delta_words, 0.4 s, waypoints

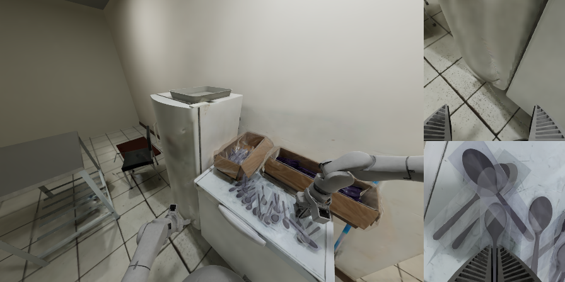R 454 646 324, 4 100 7, -95 1 32, 6. L -200 840 387, 0 87 50, 100 0 0, 119. Base. Camera 663, 1 52 86, 100 -1 0

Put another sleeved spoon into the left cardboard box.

R right 4 up 17 away 8 tipaway 1 close 4 L right 0 B500500500
